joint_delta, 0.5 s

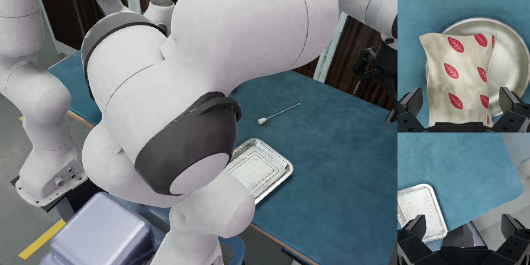R joints -5 -31 -22 -130 -12 101 -38, 338 -469 399, 0 -1 -100, -49 -87 0, 85. L joints -5 12 -3 -146 1 158 43, 446 183 47, 0 -1 -100, -99 12 0, 85. Camera -306 -473 909, 55 38 -75, 57 -82 0

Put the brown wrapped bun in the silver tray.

R500500500500500500500499 L498523503503505521496500
